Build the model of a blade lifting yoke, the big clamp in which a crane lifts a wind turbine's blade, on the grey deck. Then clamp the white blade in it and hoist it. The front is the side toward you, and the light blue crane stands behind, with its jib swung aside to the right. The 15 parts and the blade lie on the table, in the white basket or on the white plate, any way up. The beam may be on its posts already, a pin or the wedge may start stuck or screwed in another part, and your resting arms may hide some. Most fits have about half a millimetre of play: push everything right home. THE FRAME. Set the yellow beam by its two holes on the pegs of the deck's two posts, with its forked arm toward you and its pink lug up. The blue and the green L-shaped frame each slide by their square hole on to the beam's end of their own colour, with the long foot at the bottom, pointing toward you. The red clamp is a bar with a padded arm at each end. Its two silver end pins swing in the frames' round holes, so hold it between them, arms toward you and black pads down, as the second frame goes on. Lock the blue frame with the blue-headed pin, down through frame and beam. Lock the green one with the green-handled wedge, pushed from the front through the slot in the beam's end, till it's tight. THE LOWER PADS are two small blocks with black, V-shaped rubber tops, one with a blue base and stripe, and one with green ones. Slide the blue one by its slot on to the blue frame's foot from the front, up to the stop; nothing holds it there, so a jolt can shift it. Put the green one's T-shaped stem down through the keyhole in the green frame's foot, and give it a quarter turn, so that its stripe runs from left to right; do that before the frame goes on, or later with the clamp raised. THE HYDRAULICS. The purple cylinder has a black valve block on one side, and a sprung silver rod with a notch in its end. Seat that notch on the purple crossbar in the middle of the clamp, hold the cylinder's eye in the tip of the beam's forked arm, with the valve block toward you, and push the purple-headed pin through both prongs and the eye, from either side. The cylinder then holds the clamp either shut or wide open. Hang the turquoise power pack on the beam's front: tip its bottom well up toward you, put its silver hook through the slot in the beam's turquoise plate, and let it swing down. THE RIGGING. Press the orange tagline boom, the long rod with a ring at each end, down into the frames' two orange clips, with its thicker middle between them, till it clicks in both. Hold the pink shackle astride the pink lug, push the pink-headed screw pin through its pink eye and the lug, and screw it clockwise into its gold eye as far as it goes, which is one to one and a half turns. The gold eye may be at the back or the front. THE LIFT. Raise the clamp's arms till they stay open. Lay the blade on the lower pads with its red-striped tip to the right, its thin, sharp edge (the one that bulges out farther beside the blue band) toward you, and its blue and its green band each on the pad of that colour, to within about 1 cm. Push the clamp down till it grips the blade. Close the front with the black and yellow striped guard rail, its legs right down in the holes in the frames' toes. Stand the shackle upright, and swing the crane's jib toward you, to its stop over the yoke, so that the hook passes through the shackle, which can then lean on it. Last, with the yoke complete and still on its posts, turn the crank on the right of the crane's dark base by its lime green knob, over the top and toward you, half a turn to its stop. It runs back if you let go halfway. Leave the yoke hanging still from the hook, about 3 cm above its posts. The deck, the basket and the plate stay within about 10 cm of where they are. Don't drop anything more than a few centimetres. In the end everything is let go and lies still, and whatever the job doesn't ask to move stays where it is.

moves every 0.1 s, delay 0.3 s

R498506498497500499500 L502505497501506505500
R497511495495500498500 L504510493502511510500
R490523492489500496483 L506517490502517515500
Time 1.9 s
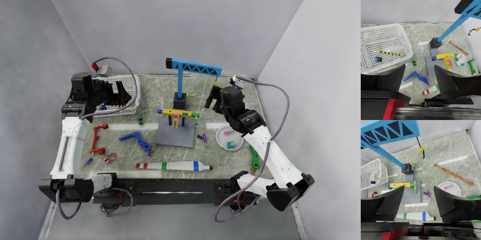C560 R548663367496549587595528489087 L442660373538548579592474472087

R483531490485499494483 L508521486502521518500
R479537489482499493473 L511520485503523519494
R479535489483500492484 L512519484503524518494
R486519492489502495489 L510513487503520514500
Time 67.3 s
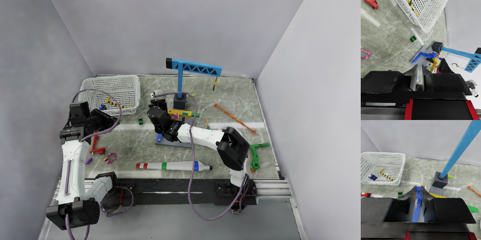C560 R479683379484517597599499517014 L434681351518569570547432556013

R501498502
hold
hold
hold
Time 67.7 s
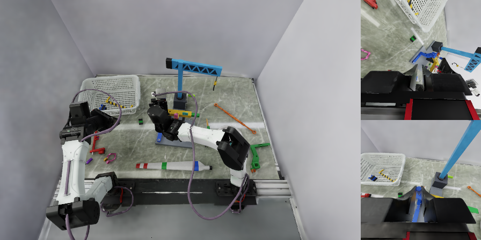C560 R480682380484517597599499516014 L434681351518569570547432556013

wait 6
R499501501
R500503501
R500505501
R500507500
R500508500
R501509500
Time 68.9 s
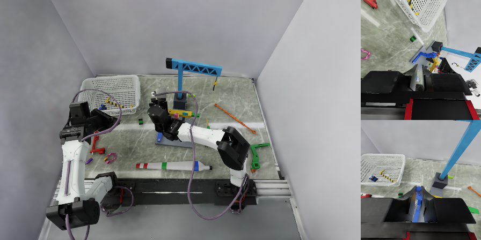C560 R479681380484516597599500516014 L434681351518569570547432556013

R501510500
R501510500
R501511500
R502511500
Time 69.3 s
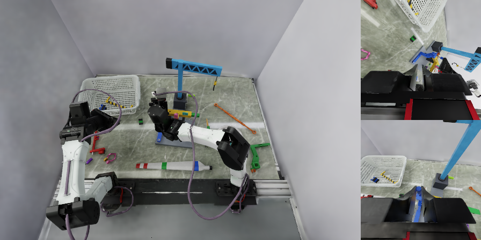C560 R479681380484515597599502516014 L434681351518569570547432556013

R501510500
R502511499499500497490
R502510499
R502508499
R501503500
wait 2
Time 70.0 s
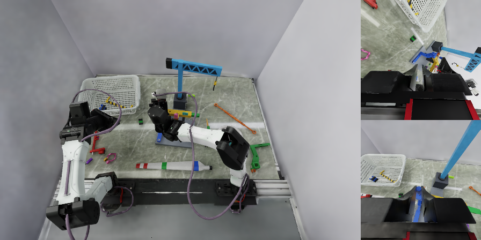C560 R479683380484516597599501516014 L434681351518569570547432556013

R500502500
R500504500
R500507500
R499509500
R499508500
R499507501
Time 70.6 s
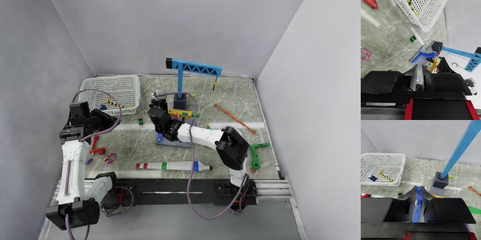C560 R479684380484517597599500516014 L434681351518569570547432556013

R499509500
R498509500
R498512500
R497514500
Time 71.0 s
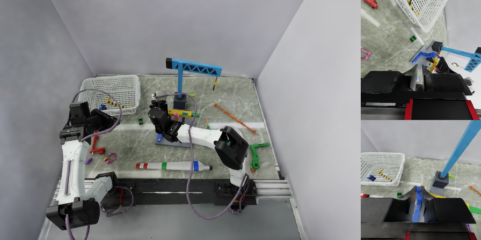C560 R480685380484516597599500516014 L434681351518569570547432556013

R497514500
R500500500500500500490
hold
hold
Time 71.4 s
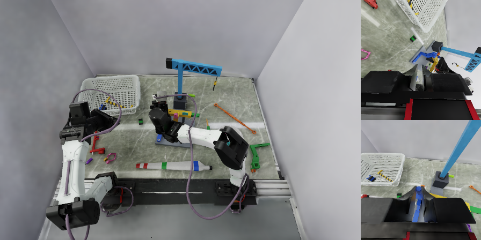C560 R480686380485515598599501515014 L434681351518569570547432556013

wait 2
R499500500498500499490
R499499500
R498498501
R498496501
R498496501
R499496501
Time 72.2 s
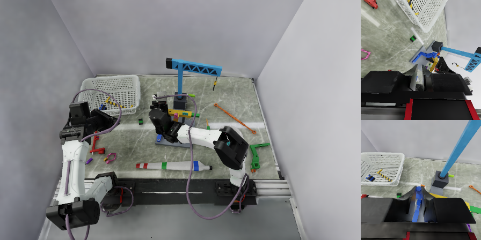C560 R480686380485516598599500515014 L434681351518569570547432556013

R499496501
R499496501
R499496501
R499496501
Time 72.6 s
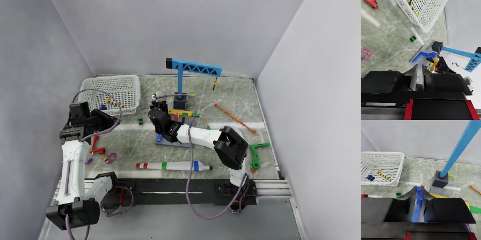C560 R480686380485516598599499515014 L434681351518569570547432556013

R499496501
R499496500
R499497501
R499497500
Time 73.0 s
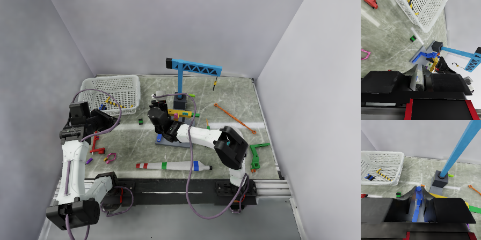C560 R480686381485517597599499515014 L434681351518569570547432556013

R499497500
R499497500
R499497500
R499498500
R499498500
R499498500
R499498500
R499498500
R499498500
R499498500
R499498500
R499498500
R500498500
hold
R499501500
R499504500
R499507500
R499510500499499500490
R499511500
R499514500
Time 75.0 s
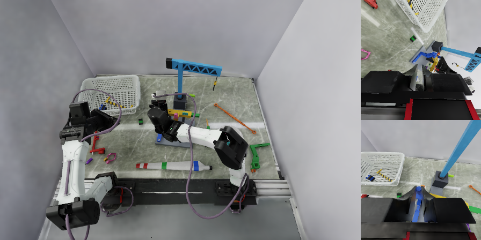C560 R480685381485517597599499515014 L434681351518569570547432556013

R499517500
R499518500
R499520500
R499523500
R499523500
R499523500
R499523499497499498490
R499523499497498497490
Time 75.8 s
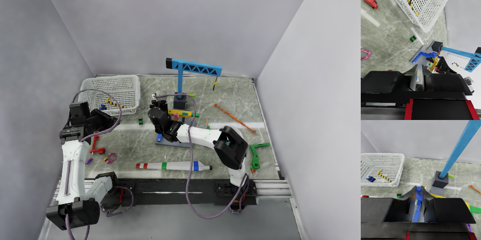C560 R480685381486516598599501514014 L434681351518569570547432556013

R499523499497498497490
R499523499497498497490
R499522499497498497490
R499522498497498497490
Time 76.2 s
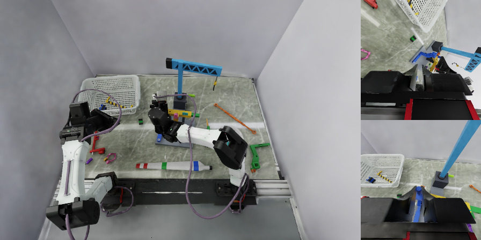C560 R480685381486515598599501514014 L434681351518569570547432556013

R499522498497498497490
R499519498497498497490
R499516498498498497490
R498513498498497497490
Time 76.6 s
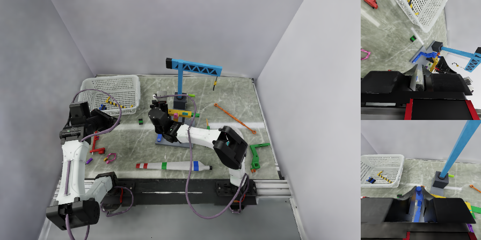C560 R480686381487514598599502513014 L434681351518569570547432556013

R498510498499497497490
R498507498499497497490
R497504497499497497490
R497502497500497498490
R497499497500497498490
R497496497501497498490
R497493497501497499490
R497494497501497499490
R497494497501497499490
R497494497501497499490
R497494497501497499490
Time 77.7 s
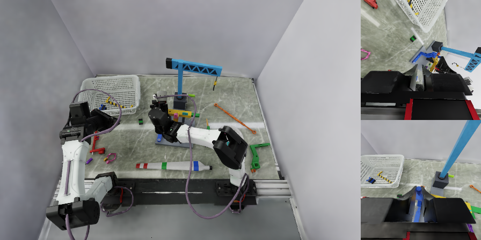C560 R480686381487514598599502513014 L434681351518569570547432556013

R497494497
R497494497
R497494497
R498494497
R498495497
R499495498
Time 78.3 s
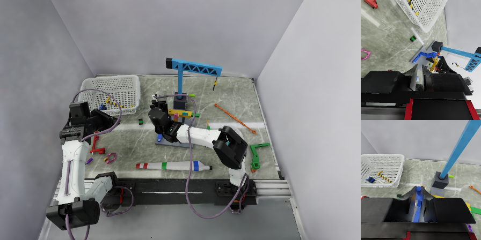C560 R480685381486514598599500514014 L434681351518569570547432556013

R500495498
R500495499
R500495499
R501496499
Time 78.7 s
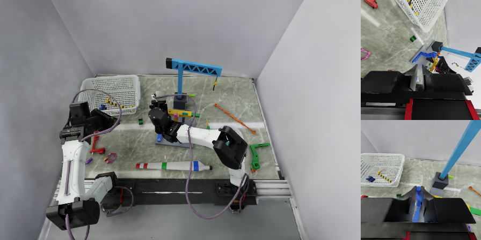C560 R479685381485514598599499515014 L434681351518569570547432556013

R501498499
R503501500
R504504500
R504506500499502498490
R504506500499502498490
